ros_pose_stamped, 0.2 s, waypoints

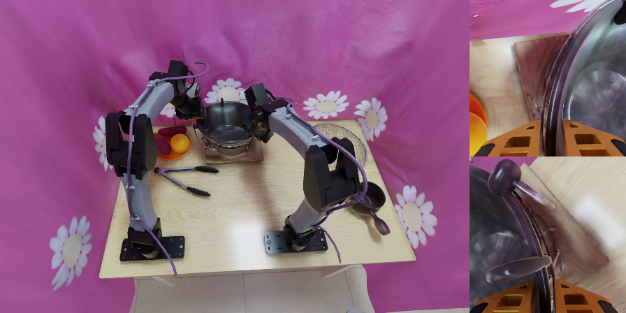R 358 -126 152, 46 2 -89, -59 -74 -32, 9. L 443 80 148, 26 -39 -88, -12 -92 37, 9. Camera -199 -13 848, 54 -4 -84, -5 -100 1
right_pose: {position: {x: 0.3577, y: -0.1262, z: 0.1516}, orientation: {x: -0.906, y: 0.349, z: -0.220, w: 0.094}}
right_gripper: {position: 0.0088}
left_pose: {position: {x: 0.4433, y: 0.0800, z: 0.1482}, orientation: {x: 0.970, y: -0.036, z: 0.141, w: 0.195}}
left_gripper: {position: 0.0089}

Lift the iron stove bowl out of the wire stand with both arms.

right_pose: {position: {x: 0.3591, y: -0.1265, z: 0.1605}, orientation: {x: -0.902, y: 0.354, z: -0.226, w: 0.099}}
right_gripper: {position: 0.0000}
left_pose: {position: {x: 0.4429, y: 0.0801, z: 0.1561}, orientation: {x: 0.969, y: -0.037, z: 0.145, w: 0.196}}
left_gripper: {position: 0.0000}
